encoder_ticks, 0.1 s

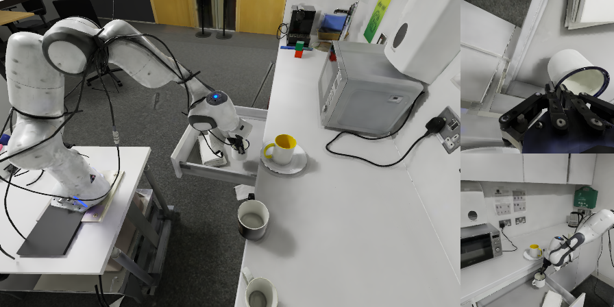R joints 24 30 -7 -116 28 164 -21, 653 182 -53, 30 16 -94, -25 97 9, 9. Camera 601 -458 629, -1 68 -74, 100 1 0
2323,2384,1963,726,2369,3913,1814,9

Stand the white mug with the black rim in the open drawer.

2291,2428,1996,754,2377,3936,1818,0
